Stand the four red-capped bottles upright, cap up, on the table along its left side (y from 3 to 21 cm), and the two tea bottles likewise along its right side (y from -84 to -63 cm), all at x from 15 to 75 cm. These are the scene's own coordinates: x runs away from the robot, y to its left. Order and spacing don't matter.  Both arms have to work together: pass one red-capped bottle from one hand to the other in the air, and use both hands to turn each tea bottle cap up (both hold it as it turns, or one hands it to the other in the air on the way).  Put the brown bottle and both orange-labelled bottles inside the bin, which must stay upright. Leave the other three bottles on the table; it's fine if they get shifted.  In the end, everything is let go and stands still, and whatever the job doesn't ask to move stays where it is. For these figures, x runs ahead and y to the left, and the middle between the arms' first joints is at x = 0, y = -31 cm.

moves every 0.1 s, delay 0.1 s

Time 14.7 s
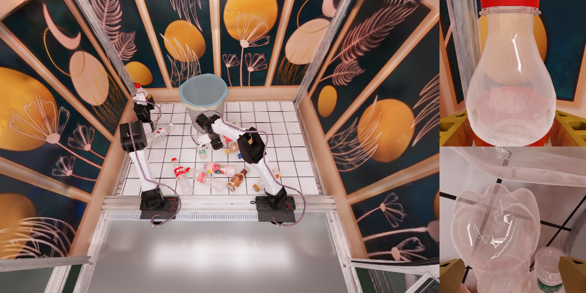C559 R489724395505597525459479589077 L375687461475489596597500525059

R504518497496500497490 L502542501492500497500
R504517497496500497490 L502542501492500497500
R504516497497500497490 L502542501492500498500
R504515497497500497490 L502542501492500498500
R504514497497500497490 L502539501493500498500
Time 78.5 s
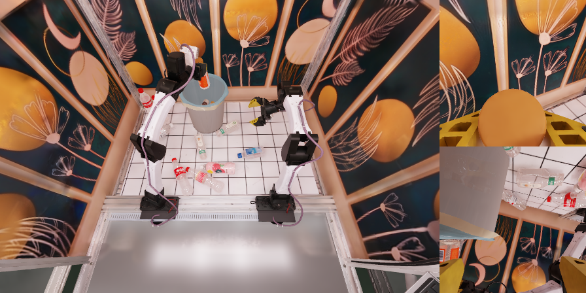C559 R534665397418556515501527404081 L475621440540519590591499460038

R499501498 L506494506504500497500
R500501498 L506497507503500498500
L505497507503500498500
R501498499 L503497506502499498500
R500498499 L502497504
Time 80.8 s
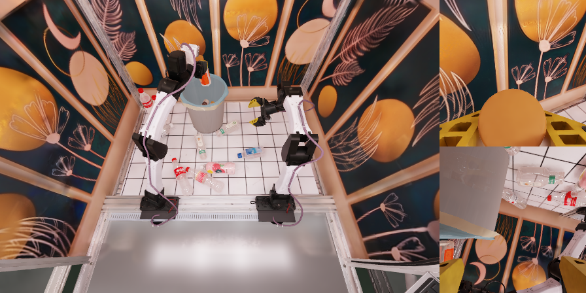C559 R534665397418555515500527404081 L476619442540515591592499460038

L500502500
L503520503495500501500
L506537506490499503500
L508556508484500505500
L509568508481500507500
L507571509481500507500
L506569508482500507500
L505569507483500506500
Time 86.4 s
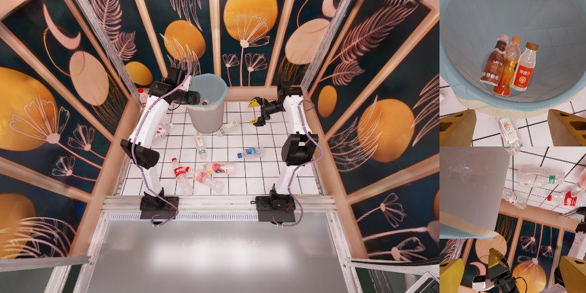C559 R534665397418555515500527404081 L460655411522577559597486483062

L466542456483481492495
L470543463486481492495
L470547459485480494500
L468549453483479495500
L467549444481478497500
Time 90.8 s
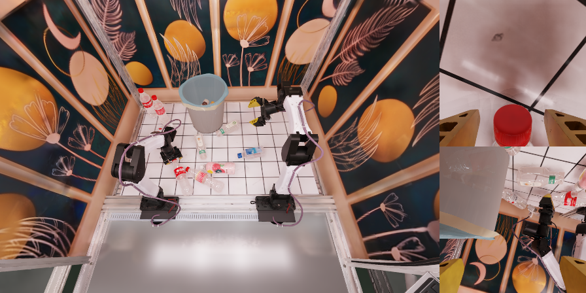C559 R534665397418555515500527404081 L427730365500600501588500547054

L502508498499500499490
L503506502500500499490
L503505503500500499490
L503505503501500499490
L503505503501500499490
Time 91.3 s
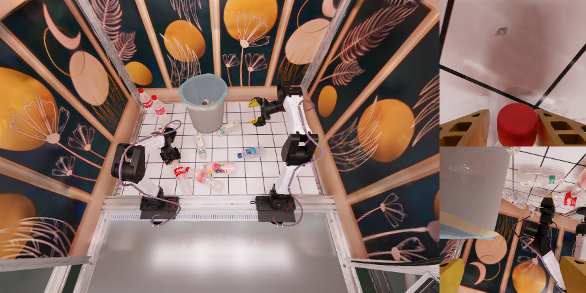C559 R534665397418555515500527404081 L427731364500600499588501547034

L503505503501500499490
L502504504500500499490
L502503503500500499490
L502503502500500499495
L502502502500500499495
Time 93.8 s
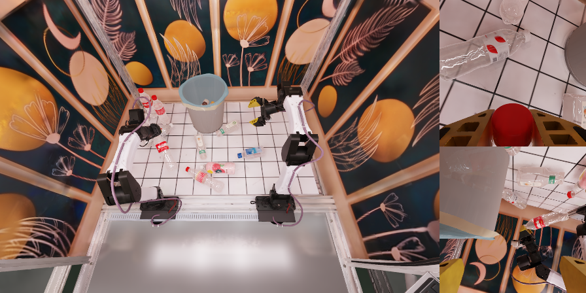C559 R534665397418555515500527404081 L407685390500578562592476531028

L461397546550494529500
L460401544548491531500
L457402542547489533500
L454408546549489535500
L452416549550489536500
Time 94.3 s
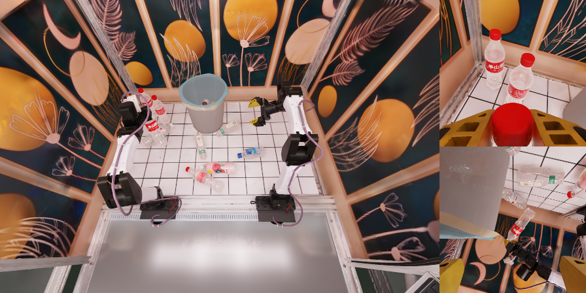C559 R534665397418555515500527404081 L395658411479529593596489525028

L454454550540494527500
L458482547531499519500
L463502537523501513500
L470511530519502510500
L483506515512500506500
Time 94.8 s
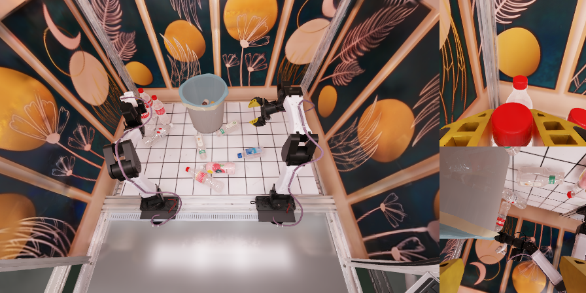C559 R534665397418555515500527404081 L378667431472506596596499528028

L491500503506498503500
L497483496506498503500
L498475496508498503500
L498474496508498504500
L498474496508498504500
L498474496508498504500
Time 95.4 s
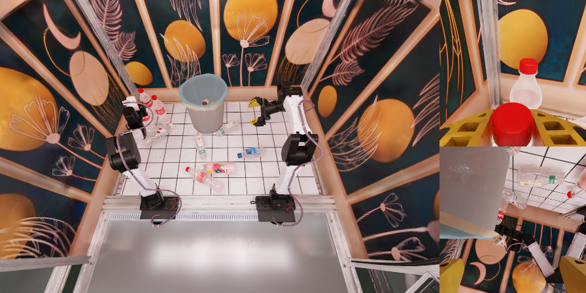C559 R534665397418555515500527404081 L375676434472507596596498528028

L498474497508498504500
L498476497507498503500
L498480497505498503500
L498484497504499502500
L499486497503499502500
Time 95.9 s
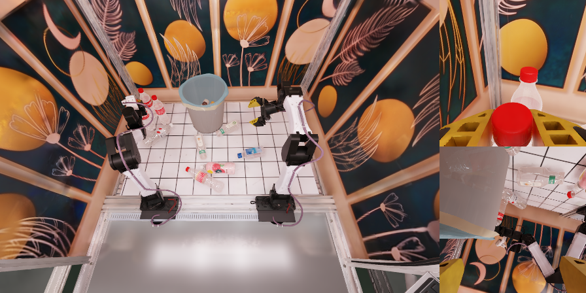C559 R534665397418555515500527404081 L375673434472502596596499528028

L500488497
L499491498
L500496499
hold
L500502501
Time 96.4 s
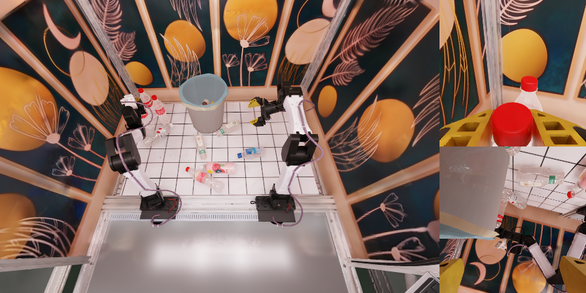C559 R534665397418555515500527404081 L375669434471498596596499529028

L500502501
L500502501
L500502501
L500502501
L500502501
L500502501
hold
L500502501
L500502501
L500502501
L499502501
L499502501501500501500
L499508501502500501500
L499513500503500501500
L499516501503500501500
L499523501
L499531501497500499500
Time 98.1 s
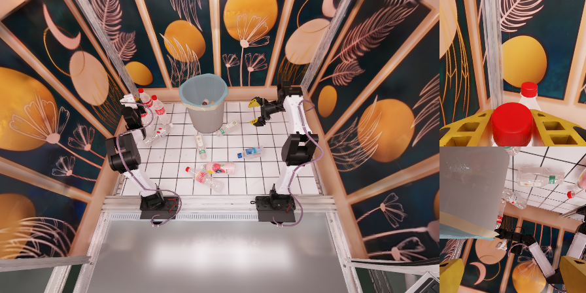C559 R534665397418555515500527404081 L375669434471494595596500529028

L500534501494500498500
L500530500495500498500
L500526500495500498500
L500524500496500498500
L500523501496500498500
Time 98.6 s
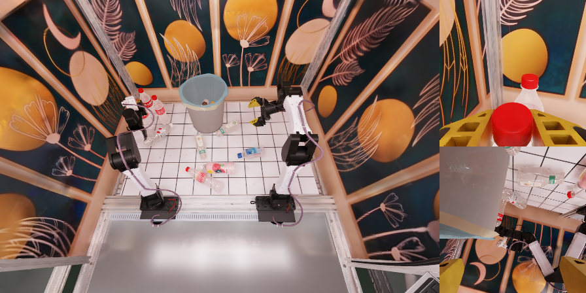C559 R534665397418555515500527404081 L375671434471495596596500529028

L500523501496500498500
L500523501496500498500
L500520500497500498500
L500511500
hold
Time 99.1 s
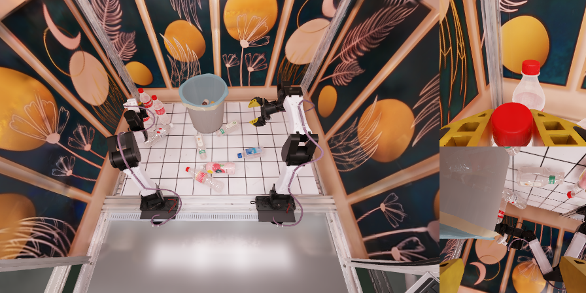C559 R534665397418555515500527404081 L375677434471500596596500529028

hold
hold
hold
hold
hold
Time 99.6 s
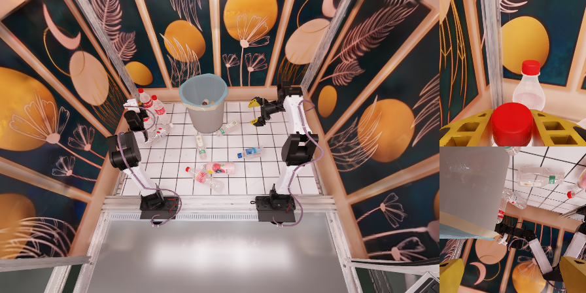C559 R534665397418555515500527404081 L375677434471499596596500529028

L500500500500500500540
L500500500500500500540
L500501500500500500540
L500501500499500500520
L500501500499500500512
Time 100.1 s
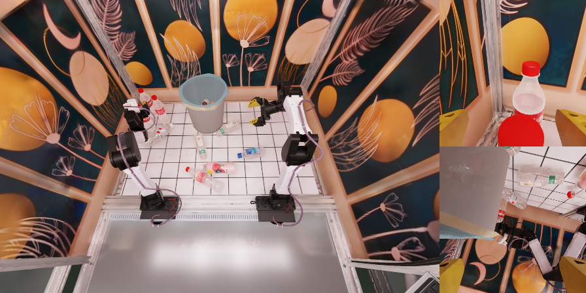C559 R534665397418555515500527404081 L375677434471498596596500529080

hold
hold
hold
hold
hold
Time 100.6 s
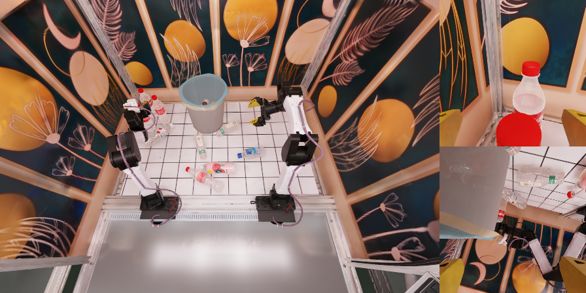C559 R534665397418555515500527404081 L375677434471498596596500529087

hold
L502488492
L505474484500500500500
L511476470496500498500
L516476459493501497500
L529490451487503491500
L539508448481505484500
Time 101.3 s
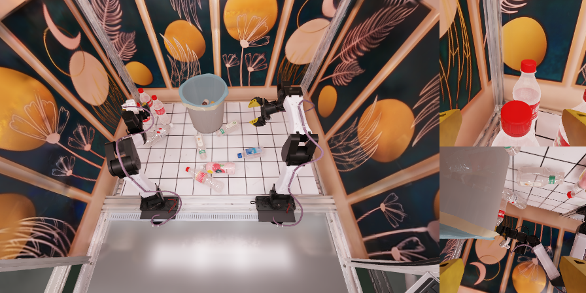C559 R534665397418555515500527404081 L378672423471505595596499529087

L551522455475506476500
L562529463472507471500
L566532467471506472500
L565528466471504475500
L562526466471501480500
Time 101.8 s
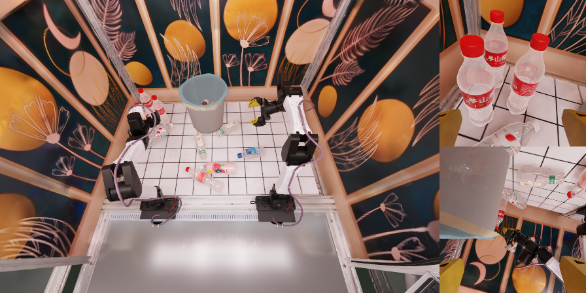C559 R534665397418555515500527404081 L401681409486542590595481523087

L561527467470500483500
L560528467470498488500
L558527467470497491500
L558526469471496495495
L556526469471495498495
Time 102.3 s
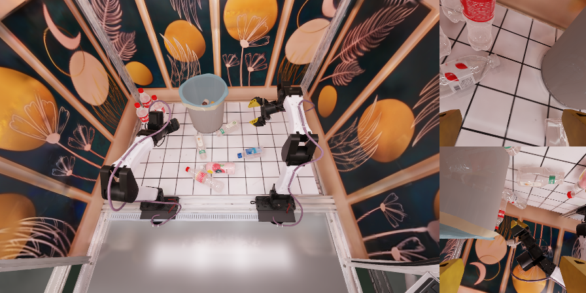C559 R534665397418555515500527404081 L426690400498569572594477525086

L555525469473494502500
L554524469474494505500
L553522470476493510500
L551519471478492514500
L544518479484497511500
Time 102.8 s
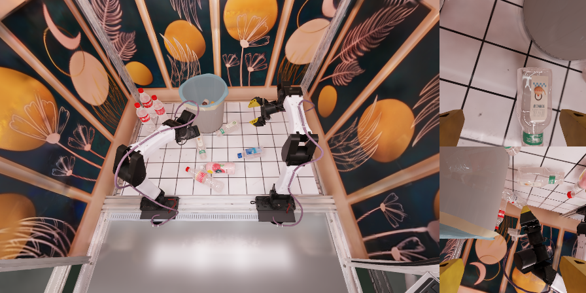C559 R534665397418555515500527404081 L454702391496588547595490528082

L536519486489502506500
L515512491494501503500
L503503495496500502500
L499495497
L499494497
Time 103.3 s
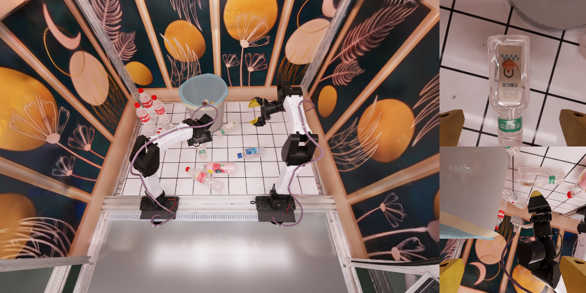C559 R534665397418555515500527404081 L467709387491592538597498526082

L499494497
L499494497
L498496497
L498499496
L498501496
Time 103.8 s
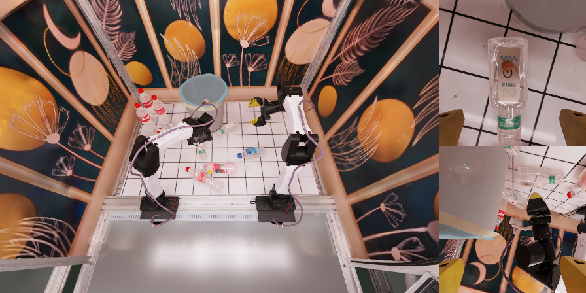C559 R534665397418555515500527404081 L467707388491592538597498526082

L499501498
hold
hold
hold
L502514503499501498500
L503527506498502497500
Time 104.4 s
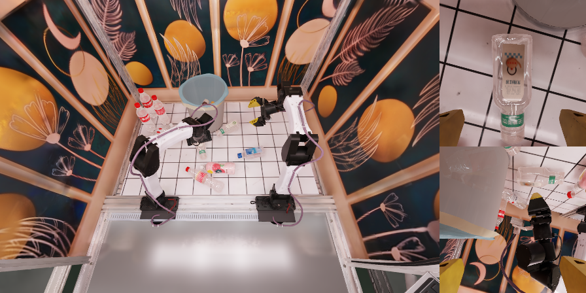C559 R534665397418555515500527404081 L466707387490593536596500526082

L504540516500503495500
L504549525504503494500
L501550528505502495500
L500547528505503497500
L500539522504503498500
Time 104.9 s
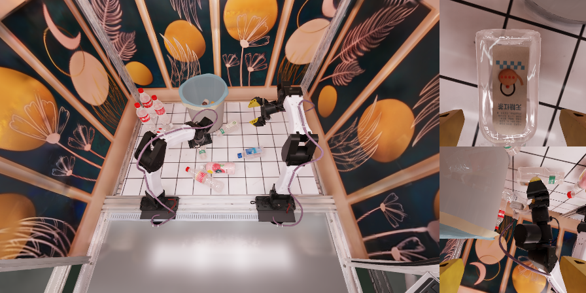C559 R534665397418555515500527404081 L466722391493594534596498527082

L497535516502503499500
L495527508501503500500
L495520504
L495508502502501502495
L495499502503500503495
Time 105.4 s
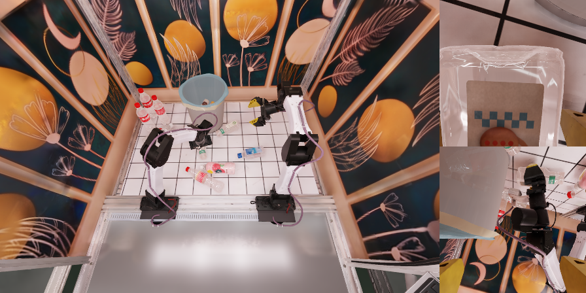C559 R534665397418555515500527404081 L465732395493594534596497527081

L495498502502500503490
L495498502502500503490
L495498502502500503490
L495498503503500503490
L496498504503500503490
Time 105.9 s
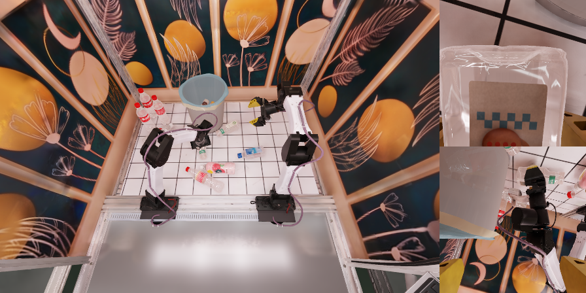C559 R534665397418555515500527404081 L465732395493594534596498527065

L496498503502500502490
L497499501501500502490
L498499500501500501490
L499500500501500501490
L499500500500500500495
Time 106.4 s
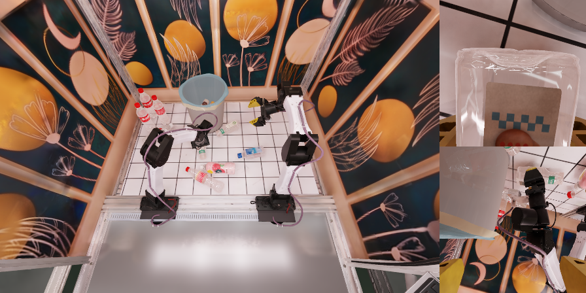C559 R534665397418555515500527404081 L464732396490593536596500528056

L500500499500500500495
L500500499500500500495
R504497493505498492500 L503479497502501498505
R508493485511497483500 L504458495504500496500
R513500486518496471500 L504439489504499496500
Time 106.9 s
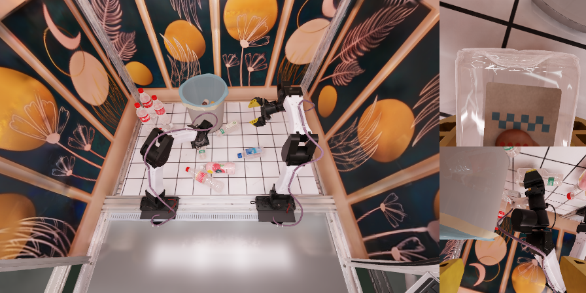C559 R534666397419557515501528404081 L464731396490593536596500528056

R517504486524496462500 L506424485504498496500
R516503489529499460500 L521425493516491488500
R517503496532503461500 L533436500527483480500
R517498502536509466495 L541446507533479471500
R517492506539513470495 L546451515537479464500
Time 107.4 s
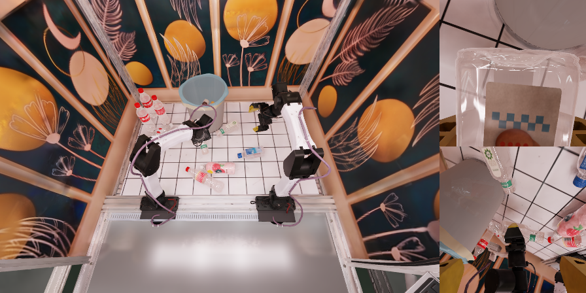C559 R537668388450580533523549416079 L471708392498585553592482533056

R516487506543516476500 L548450521537479459500
R516481507546519480500 L549445522537481455500
R517478505548523486500 L551453519533482455500
R517473503549526491500 L551463516529484456500
R520471498549531498495 L550461514526486454500
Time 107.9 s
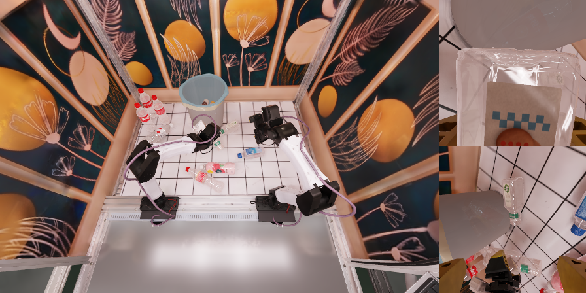C559 R538672378477568570533573440077 L488699395514559579569436535056

R523469494550534504495 L548461513525487452500
R524471488548536512495 L548456512523489449500
R525473482546537518500 L549447512523491447500
R518478485535529517500 L547445510521493445500
R514484489524521514500 L545445508520495444500
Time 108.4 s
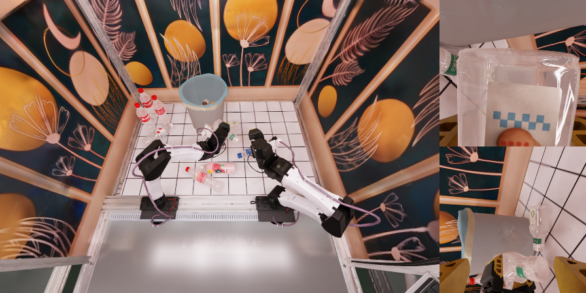C559 R539675369494531595523593471070 L504692398525532591530408524056

R512481496514513510500 L543446508518496443500
R509483499508506507500 L542449506517497443500
R500491501502501503500 L534468504511499461500
R494499503499498500500 L526487502505501479500
R493499503 L515491500503502489500
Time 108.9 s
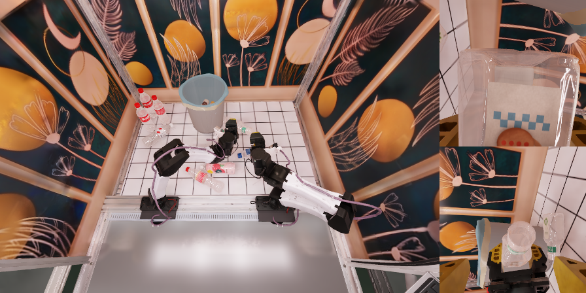C559 R540674367500520598516597480070 L518685400528506596482402512056

R495497502 L510488500503502492500
R496495501 L509487499503502492500
R498494501 L509487499503503492500
R499494501 L509487499503503492500
R499494502 L509487499503503492500
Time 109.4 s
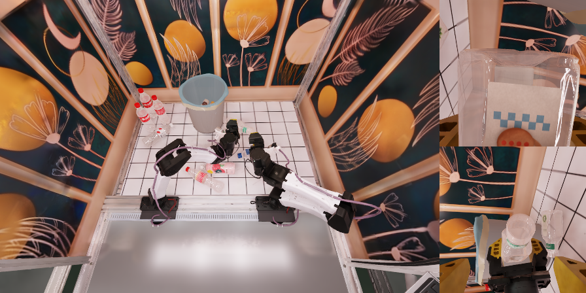C559 R539675367498521598517596480070 L519685401528506596479403512056

R499494501 L509488499503503493500
R499493501 L508492498502503495500
R500494501 L506497498501502498500
R500496501 L504500499
L503500500
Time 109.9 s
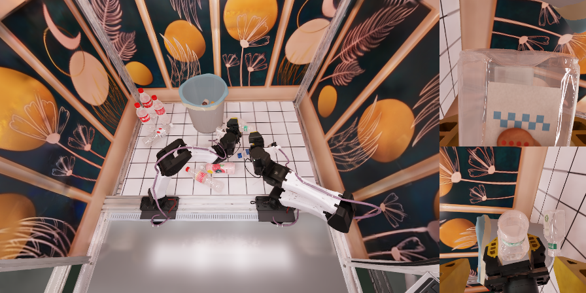C559 R538673368498520598516597480070 L521682401529501596473404509056

L501501500
hold
hold
hold
hold
